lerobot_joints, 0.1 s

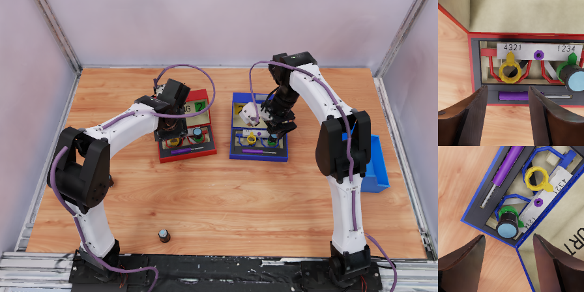R joints 18 129 120 -85 -22 -103, 401 -144 103, -17 33 -93, 86 51 3, 55. L joints -25 105 76 -36 -19 -32, 389 167 80, 50 11 -86, 21 -98 -1, 45. Camera -184 -10 942, 53 3 -85, 3 -100 -2
{"right_j1.pos": 17.7, "right_j2.pos": 129.2, "right_j3.pos": 120.2, "right_j4.pos": -84.6, "right_j5.pos": -22.0, "right_j6.pos": -102.9, "right_grip.pos": 61, "left_j1.pos": -25.3, "left_j2.pos": 105.3, "left_j3.pos": 76.4, "left_j4.pos": -35.7, "left_j5.pos": -18.8, "left_j6.pos": -32.4, "left_grip.pos": 49}

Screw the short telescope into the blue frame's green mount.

{"right_j1.pos": 14.5, "right_j2.pos": 127.0, "right_j3.pos": 111.8, "right_j4.pos": -76.3, "right_j5.pos": -29.2, "right_j6.pos": -107.3, "right_grip.pos": 61, "left_j1.pos": -25.3, "left_j2.pos": 105.3, "left_j3.pos": 76.4, "left_j4.pos": -35.7, "left_j5.pos": -18.8, "left_j6.pos": -32.4, "left_grip.pos": 49}
